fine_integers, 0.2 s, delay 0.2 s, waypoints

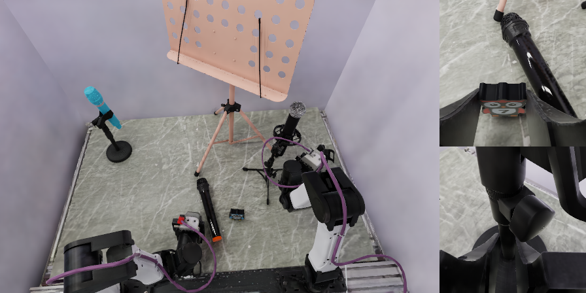R 397 -393 79, 65 -75 -12, -76 -65 -4, 16. L 218 68 64, 97 -14 -18, -15 -99 -3, 48. Camera -84 -25 924, 57 -2 -82, -6 -100 -2
39677,-39263,7875,18231,-8798,16481,1569,21788,6807,6419,23576,-2063,19619,4801

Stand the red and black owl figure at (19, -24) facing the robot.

39678,-39245,7849,18296,-8744,16420,0,21621,7207,6486,23541,-1922,19521,528
